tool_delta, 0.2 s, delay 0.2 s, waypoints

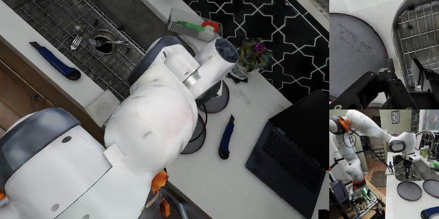R 345 798 345, 0 100 -1, -61 1 79, 32. Camera 856, 36 87 34, 92 -38 0

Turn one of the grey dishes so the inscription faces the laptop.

R481485504500499508501
